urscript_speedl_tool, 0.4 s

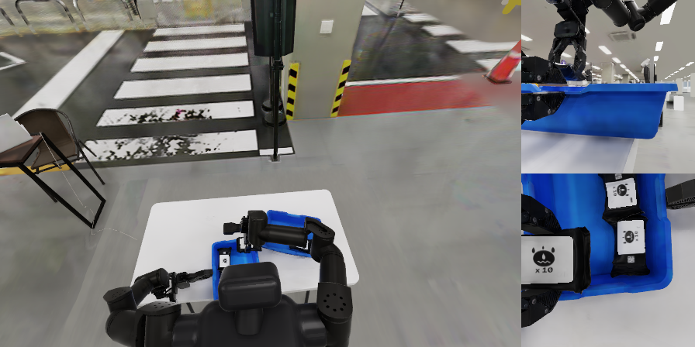R -103 1156 517, -19 98 1, -10 -3 99, 63. L -277 1193 391, 96 0 26, 0 100 0, 11. Camera 1268, -2 75 66, 100 2 0

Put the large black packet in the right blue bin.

speedl(in_tool([-0.094, 0.067, -0.021, -0.07, 0.00, 0.14]), a=5) # right
rq_move(202) # right
speedl(in_tool([0.000, 0.000, 0.000, 0.00, 0.00, 0.00]), a=5) # left
rq_move(255) # left
